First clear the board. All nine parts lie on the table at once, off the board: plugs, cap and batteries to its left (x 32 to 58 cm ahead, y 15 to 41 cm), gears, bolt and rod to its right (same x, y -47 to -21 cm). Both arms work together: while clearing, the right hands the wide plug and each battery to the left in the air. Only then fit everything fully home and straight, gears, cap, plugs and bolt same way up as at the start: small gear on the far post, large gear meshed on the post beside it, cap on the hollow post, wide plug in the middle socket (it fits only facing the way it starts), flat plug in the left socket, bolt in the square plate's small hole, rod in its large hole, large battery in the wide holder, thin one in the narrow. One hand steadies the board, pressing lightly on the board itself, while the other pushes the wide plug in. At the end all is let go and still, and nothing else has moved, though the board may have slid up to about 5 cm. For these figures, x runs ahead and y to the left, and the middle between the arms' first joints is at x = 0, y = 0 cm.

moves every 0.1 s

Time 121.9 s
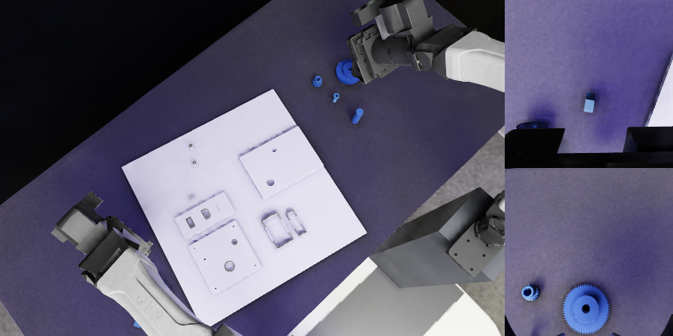C573 R559707375465579550582500557047 L442712272473594521563501578011

L533461536511518509490
L545476551514526512490
L554491561515527511490
L551497567514524510490
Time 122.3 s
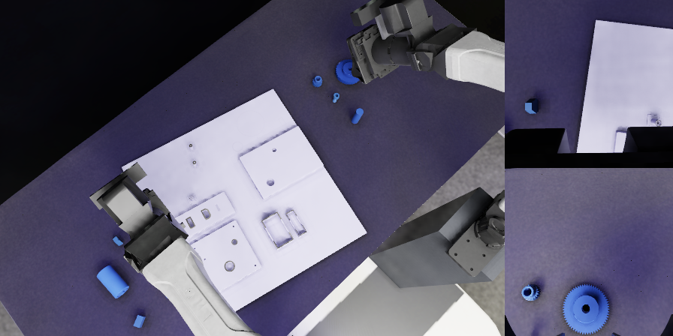C573 R559707375465579550582500557047 L457705286471589536579501561011

L538503562512514508490
L529507554510507506490
L513511534507501503490
L502519517504498501490
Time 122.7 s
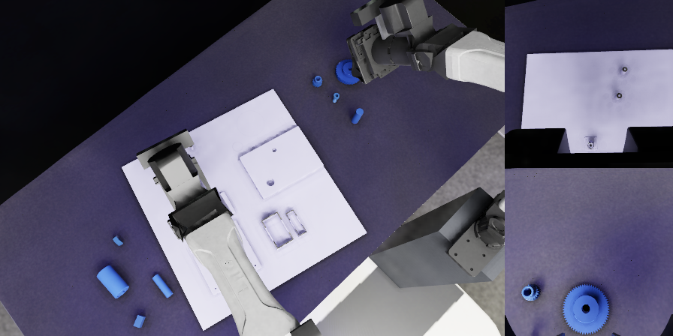C573 R559707375465579550582500557047 L468705302472583548587500550011

L496524504501496500490
L495525499500496499490
L495521499500497499490
L495517500
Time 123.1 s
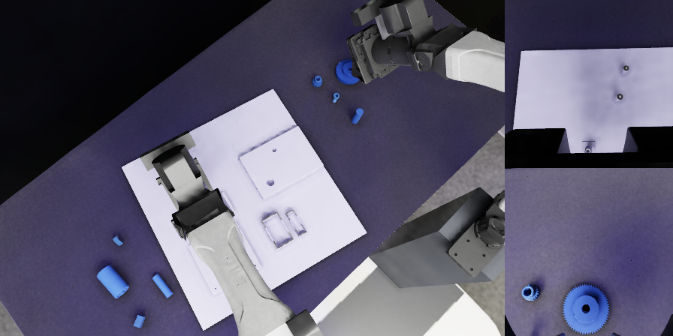C573 R559707375465579550582500557047 L468709302472583548586500550011

L495514500
L496513499
L496512498
L497513498499497499490
